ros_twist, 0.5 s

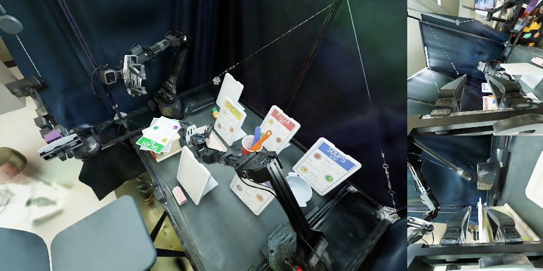R -47 240 123, 4 100 1, -1 1 -100, 29. L -174 222 417, -4 -99 13, -27 -11 -96, 46. Camera -306 -332 772, 37 53 -77, 82 -58 0

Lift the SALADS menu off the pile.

right_twist: {linear: {x: 0.000, y: 0.000, z: -0.002}, angular: {x: 0.00, y: 0.00, z: 0.00}}
right_gripper: {position: 0.028}
left_twist: {linear: {x: 0.000, y: 0.000, z: 0.000}, angular: {x: 0.00, y: 0.00, z: 0.00}}
left_gripper: {position: 0.046}
